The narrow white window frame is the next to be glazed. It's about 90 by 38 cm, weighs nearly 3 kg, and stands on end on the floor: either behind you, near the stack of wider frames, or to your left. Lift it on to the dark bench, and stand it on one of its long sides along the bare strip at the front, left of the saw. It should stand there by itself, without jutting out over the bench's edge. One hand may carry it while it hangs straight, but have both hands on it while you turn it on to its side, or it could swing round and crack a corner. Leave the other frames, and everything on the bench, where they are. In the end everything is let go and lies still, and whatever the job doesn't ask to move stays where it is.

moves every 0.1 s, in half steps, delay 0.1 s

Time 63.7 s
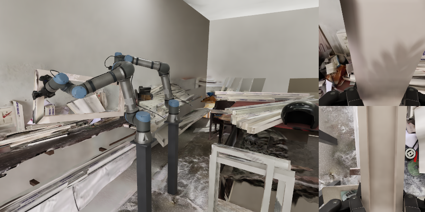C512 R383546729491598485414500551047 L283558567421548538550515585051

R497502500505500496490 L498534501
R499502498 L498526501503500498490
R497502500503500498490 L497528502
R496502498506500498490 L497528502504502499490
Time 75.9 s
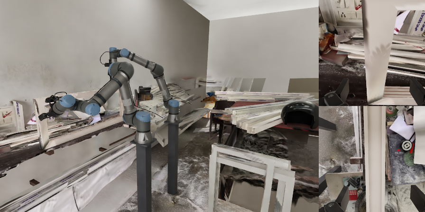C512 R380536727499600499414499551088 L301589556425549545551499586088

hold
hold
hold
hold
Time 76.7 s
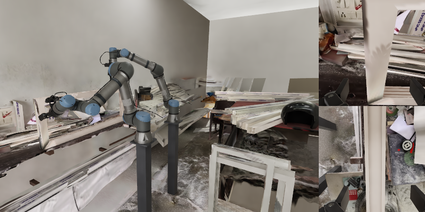C512 R380536727499600500414499551088 L301589556425549545551499586088

hold
hold
hold
hold
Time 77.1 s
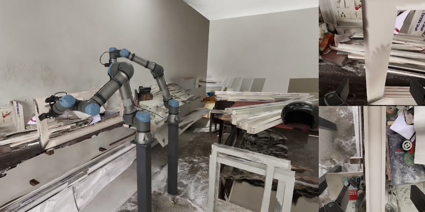C512 R380536727499600500414499551088 L301589556425549545551499586088

done
